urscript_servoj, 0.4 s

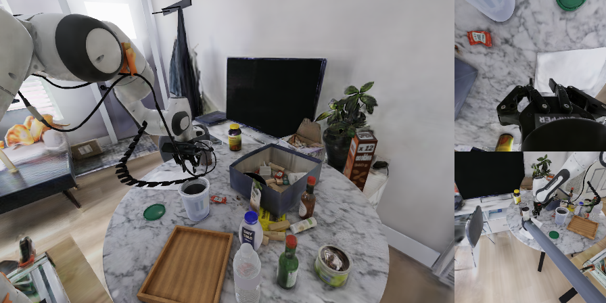R joints 16 45 6 -96 -7 142 0, 617 258 60, -1 1 -100, -44 90 1, 48. Camera 153 -401 572, 66 58 -48, 64 -77 -6
servoj([0.2866, 0.7828, 0.1132, -1.6803, -0.1165, 2.4808, -0.0063])
rq_move(116)

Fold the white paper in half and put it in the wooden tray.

servoj([0.2978, 0.7902, 0.1021, -1.6688, -0.1226, 2.4840, 0.0044])
rq_move(114)
